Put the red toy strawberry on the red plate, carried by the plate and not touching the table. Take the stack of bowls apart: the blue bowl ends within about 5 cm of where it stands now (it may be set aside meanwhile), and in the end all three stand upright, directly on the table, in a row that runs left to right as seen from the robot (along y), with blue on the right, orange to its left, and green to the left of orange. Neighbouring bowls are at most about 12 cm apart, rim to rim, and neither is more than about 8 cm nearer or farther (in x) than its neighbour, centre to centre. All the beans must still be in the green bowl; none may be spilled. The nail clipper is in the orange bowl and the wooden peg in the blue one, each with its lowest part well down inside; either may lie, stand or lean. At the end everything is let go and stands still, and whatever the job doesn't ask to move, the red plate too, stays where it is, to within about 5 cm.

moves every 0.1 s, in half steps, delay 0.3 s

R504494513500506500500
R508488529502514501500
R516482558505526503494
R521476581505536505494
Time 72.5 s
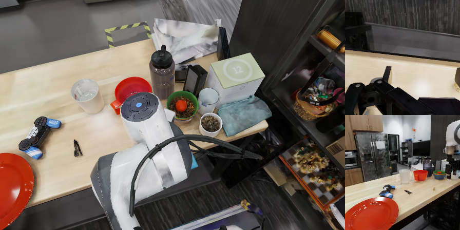C562 R490675297506600498408504460088e533592189

R519478574503532503495
R519480582503534503500
R521480590502538501500
R518482580502534501500
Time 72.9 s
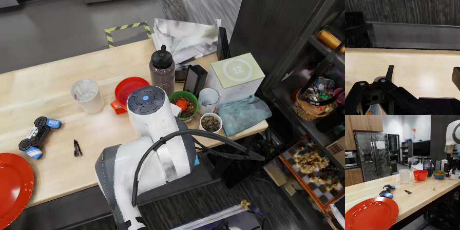C562 R492673305503600501404504472082e530590192

R520480586502536501491
R522480593504538501491
R519482582504534501493
R523482587504536501496
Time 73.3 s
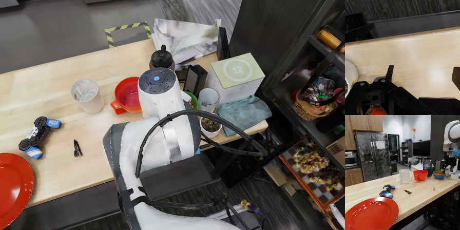C562 R495671315502600502401502488080e525586199

R526482592506540500495
R523484581504534499500
R524484587504536499495
R526484590506536498495
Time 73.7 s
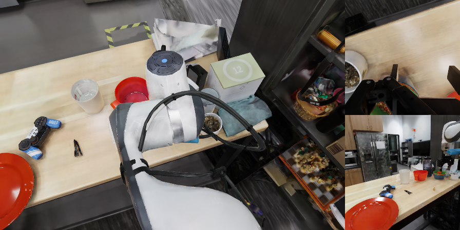C562 R498669326501600505400501506068e522583206

R524484585505534496500
R524486578505532496500
R520486569503528495500
R517488562503524495500
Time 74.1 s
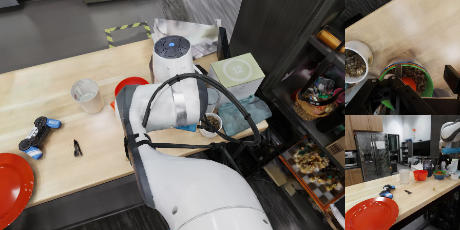C562 R501667337501600508403499523063e520580214

R515488554503520495500
R513488546503518495500
R513490538503514495500
R511490532503512495500
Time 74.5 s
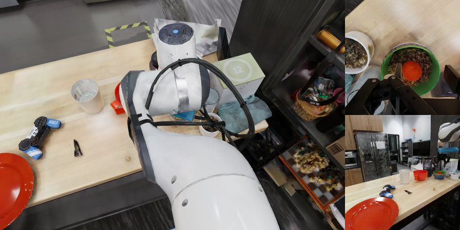C562 R503667345502600509406499534063e518579221

R511492530503512495500
R511492530503512495500
R511492532503512495500
R510492528503510495500
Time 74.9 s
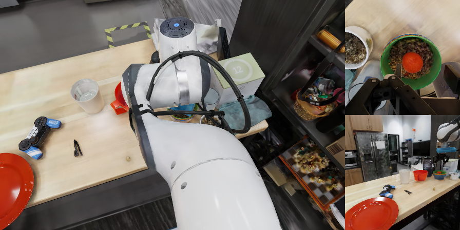C562 R504666348503600509408499539063e518579225

R508494523503506495500
R507494517503504495500
R506494513
R506492513
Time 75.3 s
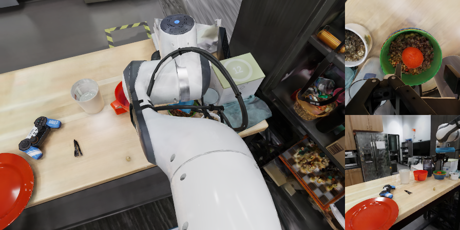C562 R505666351503599510410499543063e517579226

R505492511
R505494509
R502496508
R501498504
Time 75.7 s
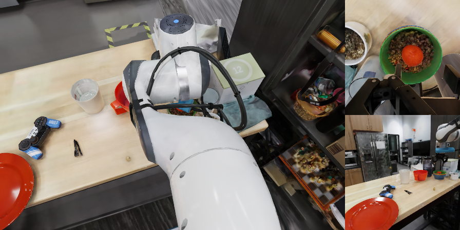C562 R505666351505599511410500544063e517579227

hold
hold
hold
hold
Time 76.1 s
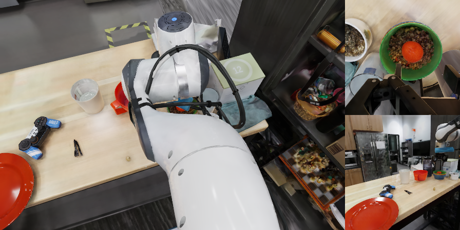C562 R506665353506599511410500544063e517579228

hold
R505522496
R509544495
R512564497
R512574499
R512572497
R510562497
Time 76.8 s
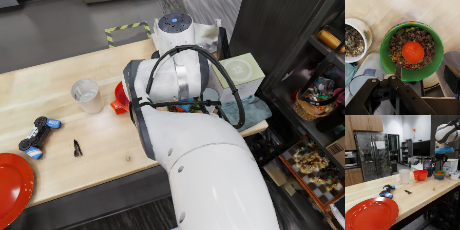C562 R506669353506599510410501544063e517579229

R509548495
R507532496
R505526496
R505522496
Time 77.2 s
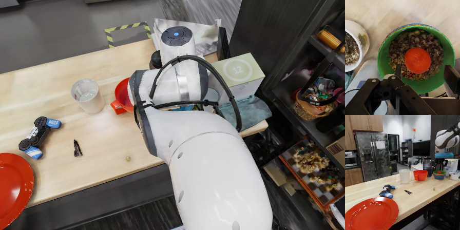C562 R507678353506599510410501544063e517579232

R505524496
R505526496
R505526496
R505526496
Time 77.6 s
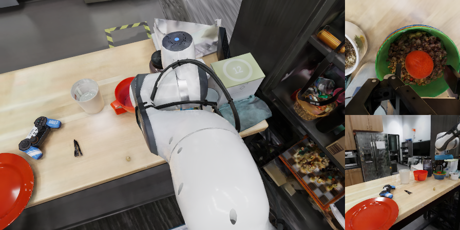C562 R508681353506599510410501544063e516579234

R505520495
R505514495
R505508495
R505506495
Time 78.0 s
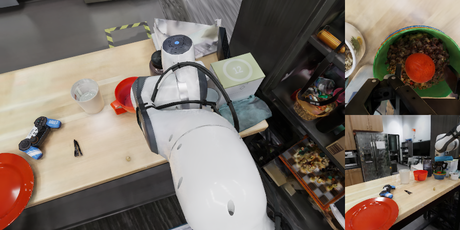C562 R508684354506599510410501544063e516579235

R505506495
R506506492
R504502493
R503498495
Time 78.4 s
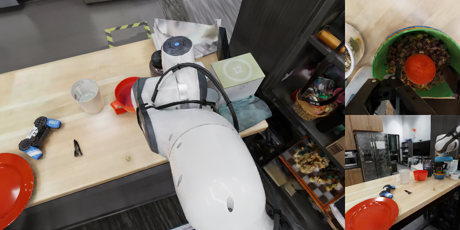C562 R508684354506599510410501544063e516579235

R501496496
R499494496
R497496497
R497498497
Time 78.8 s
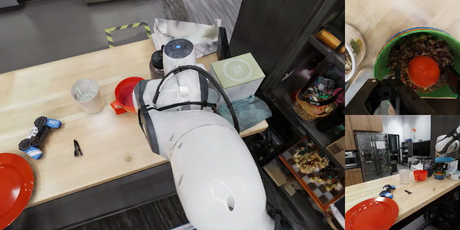C562 R509685353506599511411501545063e517579235

hold
hold
hold
hold
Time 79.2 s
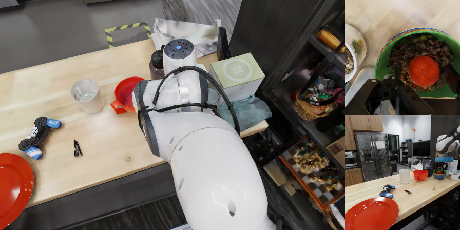C562 R508685353506599511410500544063e517579234

hold
R501500502498500501460
R501500502498500501460
R501500502498500501460
R499500502498500501460
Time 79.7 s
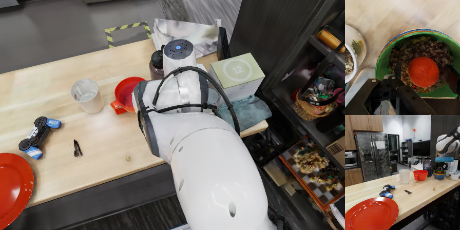C562 R508685353506599511410500544061e517579234

R499500502498500501460
R499500502498500501460
R499500502498500501460
hold
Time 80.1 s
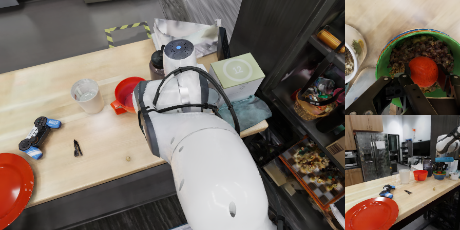C562 R508685353506599511410500545041e517579234

hold
hold
hold
hold
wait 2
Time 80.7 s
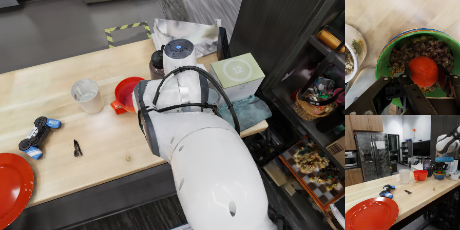C562 R508685353506599511410500544041e517579234

hold
hold
R499480498
R499460498
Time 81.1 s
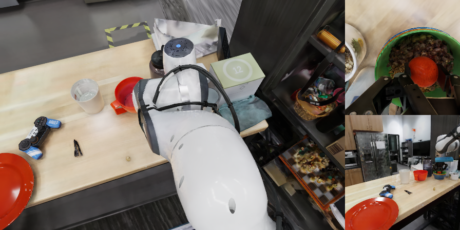C562 R508685353506599510410501544041e517579235

R489426491
R479398483
R454414463
R435440448
R422470437
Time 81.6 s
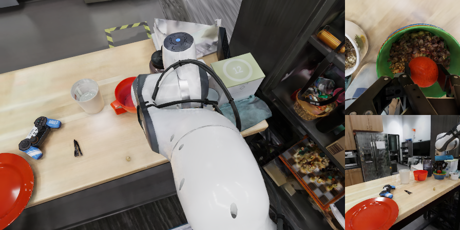C562 R508678353506599509410502544041e517579233

R418490430
R419502427502506501490
R421506425504506501490
R423506426504508501490
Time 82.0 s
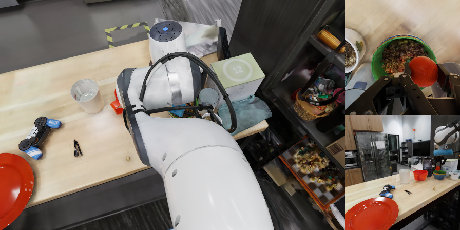C562 R497670348505599509409501542041e517579226

R423506426504508501490
R426506427504508499490
R424508430504508499490
R425508432504508499490
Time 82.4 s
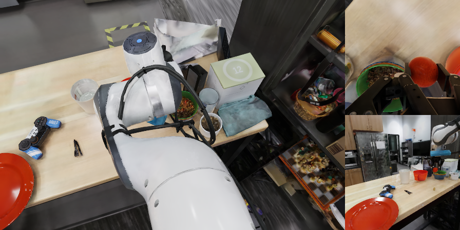C562 R484670339505599509409501541041e516579221

R423508434502508501490
R424510438502508501490
R423510441502508501490
R424510443504510499490
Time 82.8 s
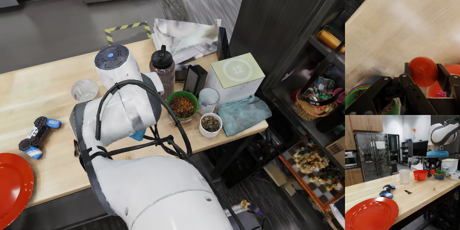C562 R471671331505599510409501541041e516580217

R422510445504510499490
R421510448504510499490
R418510452502508499490
R415510457502508501490
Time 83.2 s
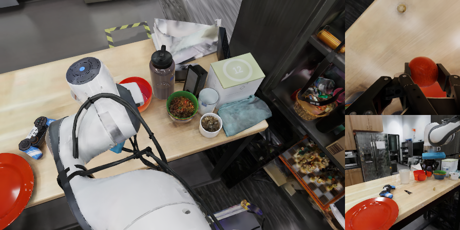C562 R458672323505599510409501541041e515580216

R411510463501508502490
R407512466501508502490
R405514466501508502490
R403514467501508502490
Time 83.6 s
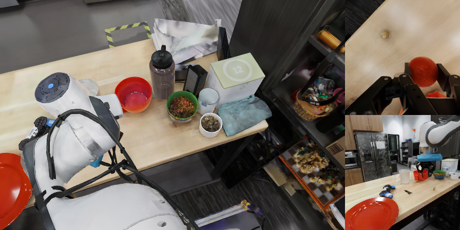C562 R446673316506599511409501541041e514580216

R401514468501508502490
R402512469501508502490
R403512471500508500490
R405512473502508499490
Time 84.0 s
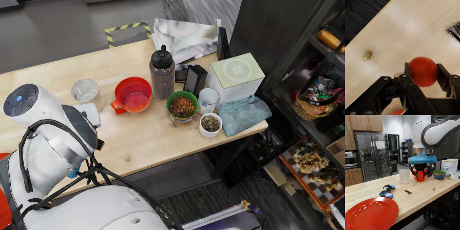C562 R433674309505599510409500541041e511580220

R406512475504508499490
R406512475503506497490
R406510475503506497490
R405510473501506498490
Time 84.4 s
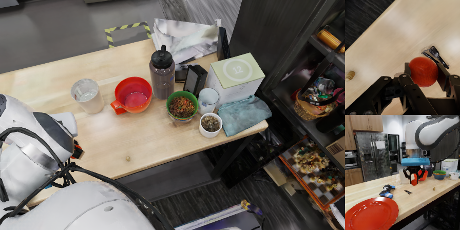C562 R418675304504599510409500542041e507580226

R404508471501506498490
R404508471501506498490
R404506469502506499490
R401506468502508499490
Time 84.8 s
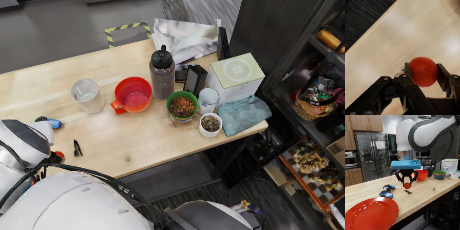C562 R405676298504599510409500542041e503580234

R401506468502508499490
R401504466500506500490
R399504466500506500490
R399502466500506500490
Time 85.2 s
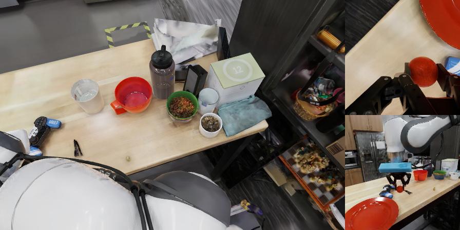C562 R392677293505599511409500542041e497583243

R397504465500506500490
R396506463500506500490
R398508464500506500490
R423508476500506500490
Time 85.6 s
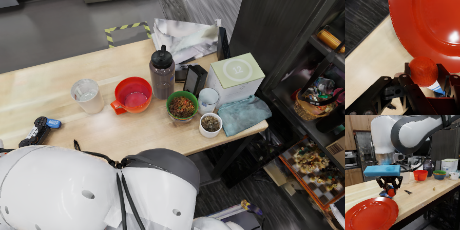C562 R379677287505599510409500542041e489587252

R440522486502506501490
R455532494502508501490
R463536496504506501490
R467534495504506501490
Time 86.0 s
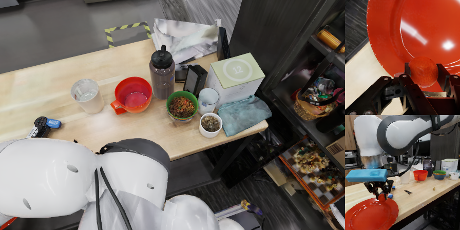C562 R367679282506599509409501542041e481593258

R470528496505506503490
R472518497505506503490
R477514500505506505490
R480512502505504505490
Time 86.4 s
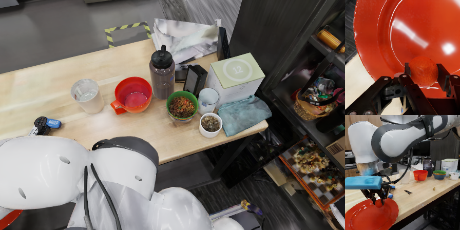C562 R364685281507599509409503542041e477596261

R484512500505504505490
R484514500506504507490
R484514500506504507490
R484508500506504507490
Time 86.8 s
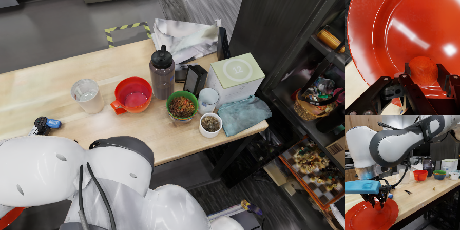C562 R363688280508599508410504542041e475598262

R486504502506504507490
R486500502506504507490
R486498502506504507490
R485498500506504507490
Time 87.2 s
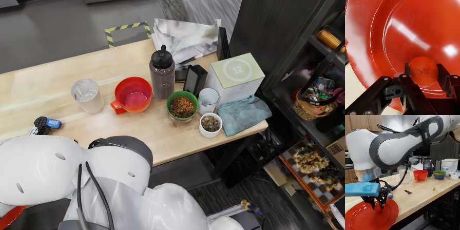C562 R363690280508599508410504542041e474599262

R485498500506504507490
R489500499505504505490
R496500499503502503490
hold
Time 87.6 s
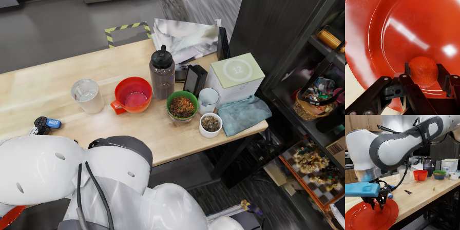C562 R362689281507599509410502543041e474599262

hold
R504502501
R504500501
R504498501
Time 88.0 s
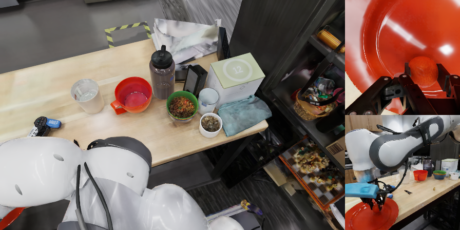C562 R361689280505599510410500544041e474599262

R504498501
R502496501
R502496501
R502496501
R502496501
R502498501
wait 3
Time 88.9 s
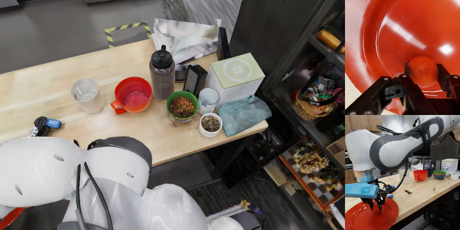C562 R361690281505599510410500544041e474599262

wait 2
R500500500500500500518
R500500500500500500518
R500500500500500500518
R500500500500500500512
hold
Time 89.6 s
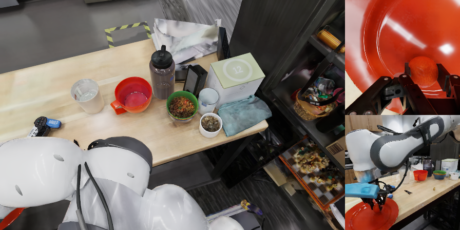C562 R361690281506599511410500544046e474599262

hold
hold
hold
hold
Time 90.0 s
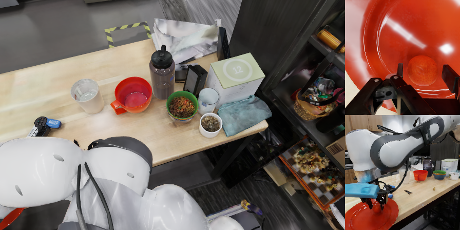C562 R361689281506599511410500544059e475598261

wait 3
R499478496
R498458494
R526436505498492499500
R554420514495484497500
R581436523492478494495
R599460528492476492495
R608484528493474491500
R578496511494480493500
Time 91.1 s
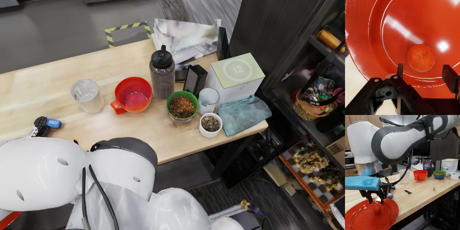C562 R365680284504599511408499540057e479594259

R574500510493480496500
R574500510493480496500
R584498518493476496500
R563496511493482498500
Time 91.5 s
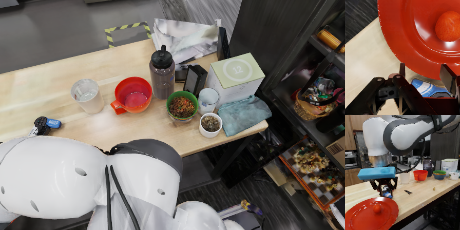C562 R378678290507599511405503531053e488588255

R566494513494482500494
R570492513494480500494
R580494519493476498495
R562492514496480499500
